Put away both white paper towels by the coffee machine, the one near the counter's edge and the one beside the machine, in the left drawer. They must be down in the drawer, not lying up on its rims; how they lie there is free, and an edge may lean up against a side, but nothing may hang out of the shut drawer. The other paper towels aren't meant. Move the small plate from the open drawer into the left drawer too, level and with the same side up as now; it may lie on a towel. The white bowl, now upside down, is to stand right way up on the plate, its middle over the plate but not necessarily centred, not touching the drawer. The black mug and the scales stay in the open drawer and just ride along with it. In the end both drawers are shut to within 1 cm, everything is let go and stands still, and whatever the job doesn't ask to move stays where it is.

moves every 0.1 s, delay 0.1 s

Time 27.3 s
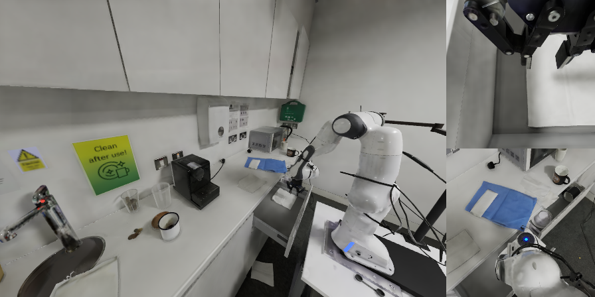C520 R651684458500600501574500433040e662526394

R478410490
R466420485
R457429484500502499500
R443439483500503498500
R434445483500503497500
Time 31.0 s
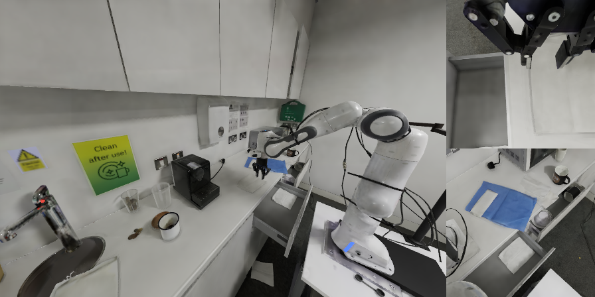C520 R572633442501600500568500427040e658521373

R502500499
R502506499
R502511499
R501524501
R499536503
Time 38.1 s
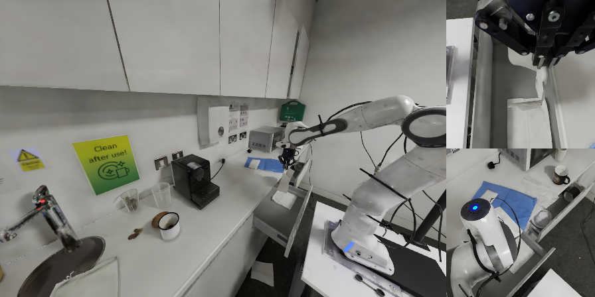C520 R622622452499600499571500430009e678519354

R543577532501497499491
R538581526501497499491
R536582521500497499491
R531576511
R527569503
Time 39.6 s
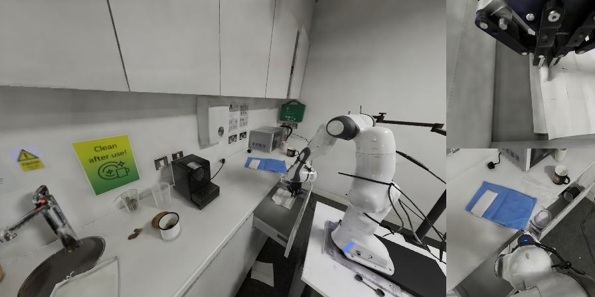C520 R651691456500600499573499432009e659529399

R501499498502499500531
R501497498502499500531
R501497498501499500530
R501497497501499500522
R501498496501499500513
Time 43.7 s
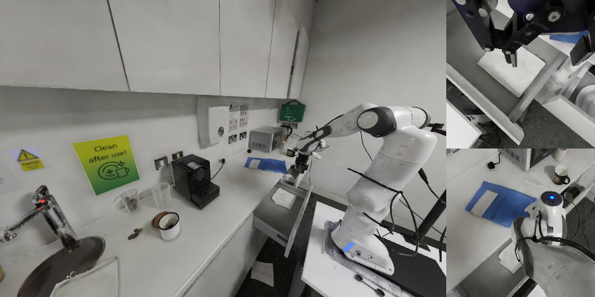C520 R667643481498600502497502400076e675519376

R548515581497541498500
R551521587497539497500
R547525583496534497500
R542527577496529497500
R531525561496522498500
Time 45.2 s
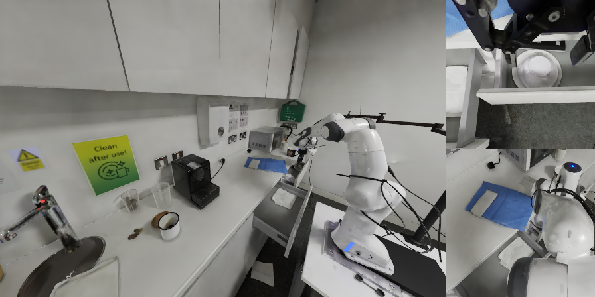C520 R692649521500600500432500426076e669537412

hold
hold
R499498499
R499498498
R499499498
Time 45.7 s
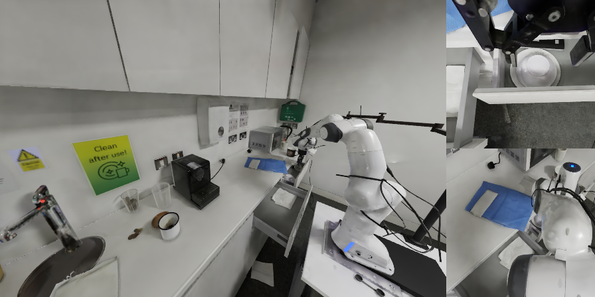C520 R692650522500600500432500427076e669538414

R499499498
R499499498
R499499498
R499499498
R499499498
R499503498501500501500
R498508499502500502500
R497523501506500506500
R495536503509500510500
R496547504511499511500
R499553505511499510500
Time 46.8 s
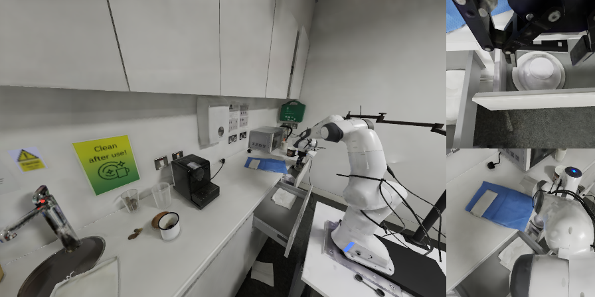C520 R690654522495600502431498427076e670538414

R501547505510498507500
R503545505508498504500
R503544505506498501500
R507536501504499500500
R512529497503499499500
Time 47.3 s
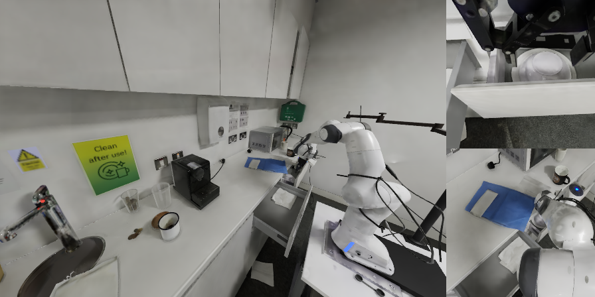C520 R689671522484598511431497427076e674542419

R519518491503499499500
R524510487503499499500
R527506483503498499500
R532504477502499498500
R537504471
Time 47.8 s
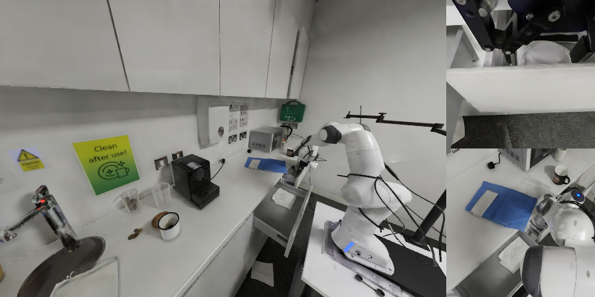C520 R692676520483598512432498427076e675544421

R541504468
R543504466
R543504466
R542504466
R540503466
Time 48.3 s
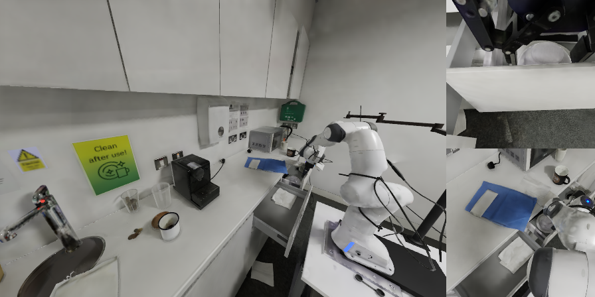C520 R702676512483598512432497426076e679541417

R537503468
R536503469
R533503471
R531503473
R525503479
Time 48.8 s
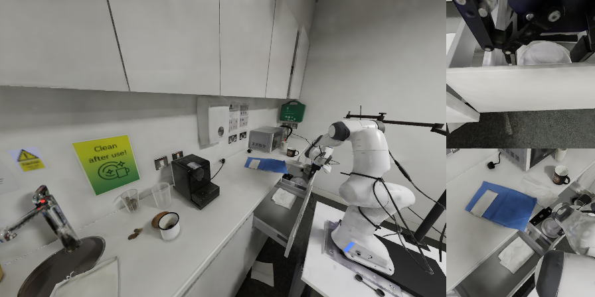C520 R711677504483598512432497427076e683539414

R519503484
R514503488
R511502491
R503501500501501498500
R495500508500503497500
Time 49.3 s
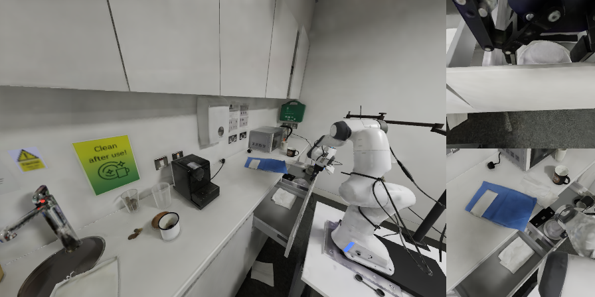C520 R714677501483598513432498427076e683538413

R491499515498509496500
R487498521496515495500
R487498526493520494500
R489498529492523493500
R492501528491522493500
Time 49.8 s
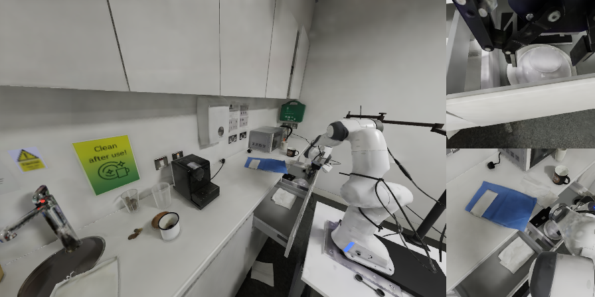C520 R711675503487598512424498435076e679538414

R494502525491520494500
R497503522492517494500
R501504517494512495500
R501504515494510496500
R501503514494509496500
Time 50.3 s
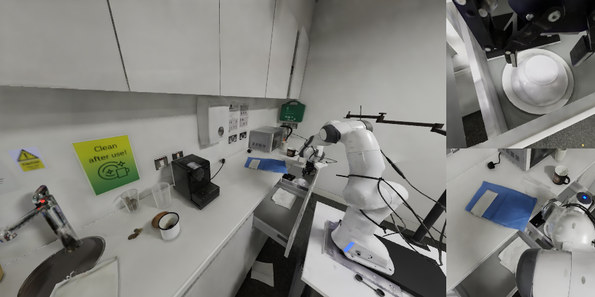C520 R707674510495600507411498455076e672541417

R500502515494510496500
R499502516494510496500
R498502516494510496500
R499503513495507496500
R500503510496504496500
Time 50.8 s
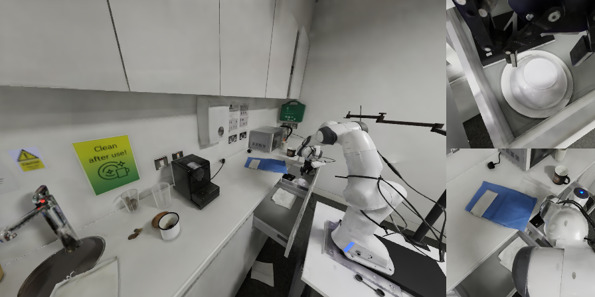C520 R706674513497600503405498468076e670543420

R501503508496502496500
R502503506497501497500
R502502506497501497500
R502502505497500497500
R501502505498500498500
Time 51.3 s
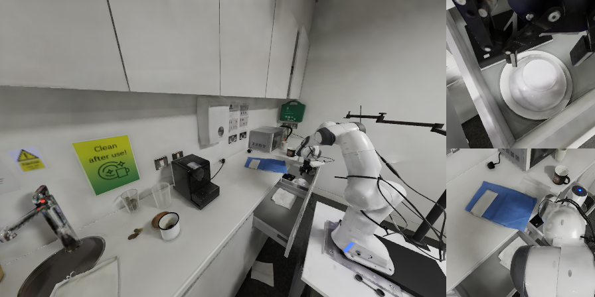C520 R706674514498600501405499470076e669545421

R500502504
R500502502
hold
hold
hold
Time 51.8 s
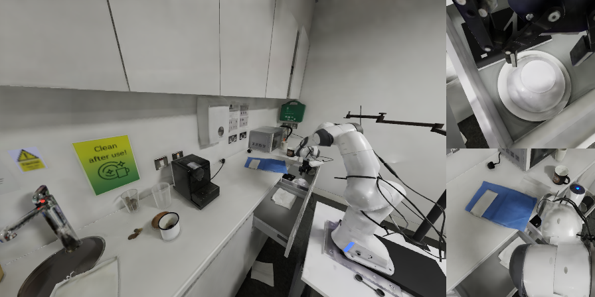C520 R706675516500600500405500470076e668546423

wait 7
R499502499
R499504499
R499513499
R499521499
R499530500
R498535502
R499534505
R500526507
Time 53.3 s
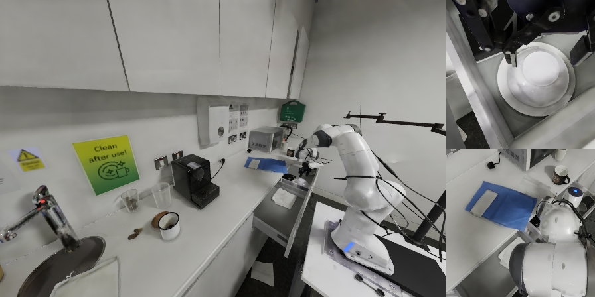C520 R706681514501600497405500470076e668549425

R500522508
R500518510503500501500
R500517510503500501500
R501514510503500501500
R501515510504500501500
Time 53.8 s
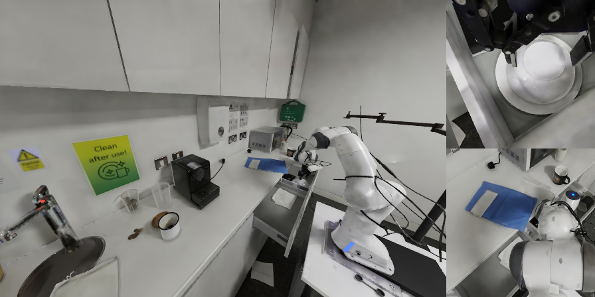C520 R705687513501600496404500470076e668552427

R500515510504500501500
R500516509504500502500
R500517509503499502500
R501514509503499502500
R501512510504499501500
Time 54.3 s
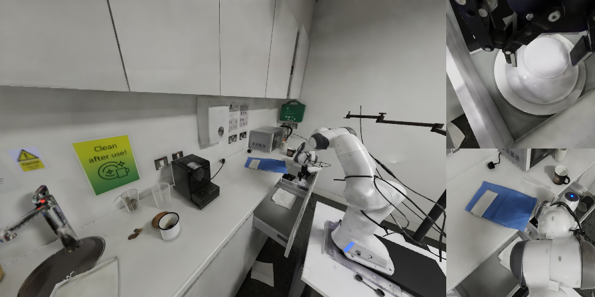C520 R705689513501600496404500471076e668554428

R500509510504499501500
R500508509504499501500
R500507509503499502500
R500507508503499502500
R500507507503499501500
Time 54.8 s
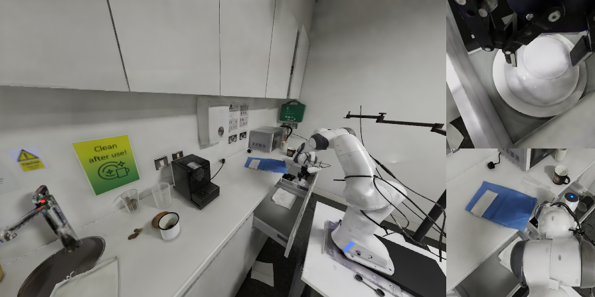C520 R705691514501600498404500471076e668555429

R501505505
R500503502
hold
hold
hold
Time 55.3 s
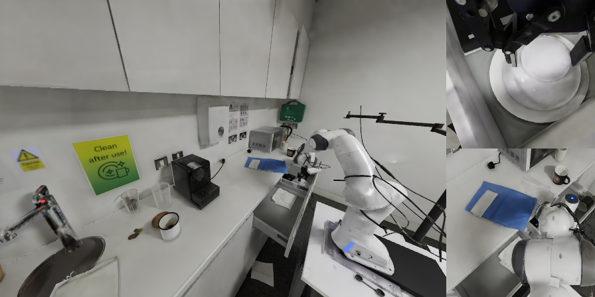C520 R706693516500600500405500470076e669556430

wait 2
R500499499500500500460
R500499499500500500460
R500499499500500500460
R500499499499500500460
R500499499499500500460
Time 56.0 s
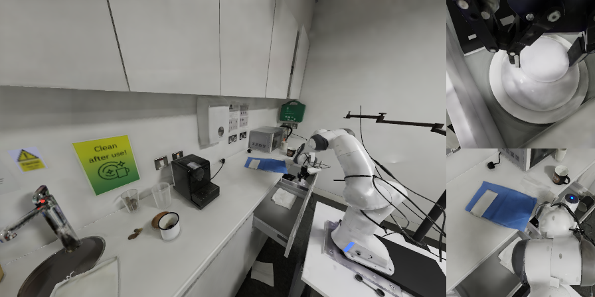C520 R706692516500600500405500470068e669556430

R500499499499500500460
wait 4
R500493499
R500487499
R500474499
R501462498
R501447498
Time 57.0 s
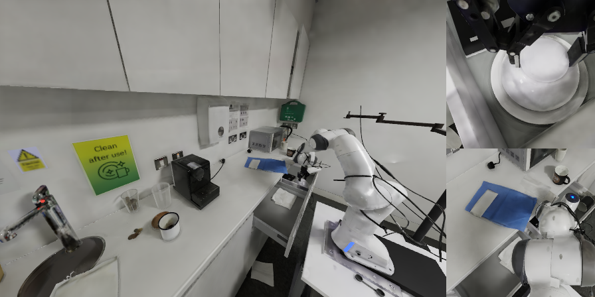C520 R705690516500600500405500470068e669555429

R500437496
R499429495
R498425492
R498430491
R497436489
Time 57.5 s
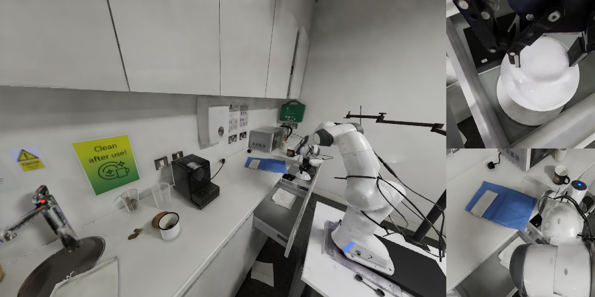C520 R706669518500600500405500468068e668546422

R498452489
R498466490
R498481490
R499491491
R499496492
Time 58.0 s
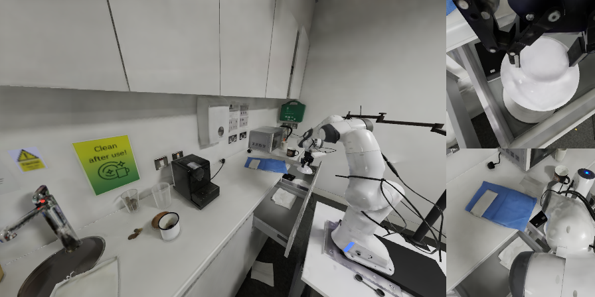C520 R706654517499600500405499468068e669539415

R499497493
R499496494
R500495495
R499495495
R499496496
